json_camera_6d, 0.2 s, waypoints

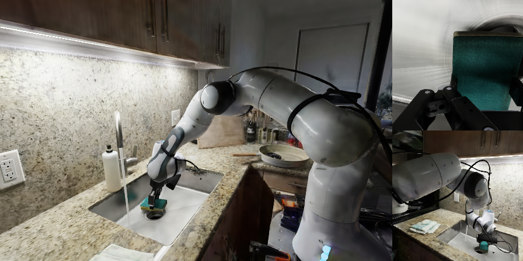R -215 378 980, -18 95 27, -16 24 -96, 62. Camera 474, -1 -97 -25
{"arm": {"position": [-0.215, 0.378, 0.980], "rotation": [0.970, 0.215, -0.110, -0.162, 0.240, -0.957], "gripper": 0.062}}

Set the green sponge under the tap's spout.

{"arm": {"position": [-0.229, 0.376, 0.937], "rotation": [0.972, 0.205, -0.118, -0.168, 0.248, -0.954], "gripper": 0.022}}
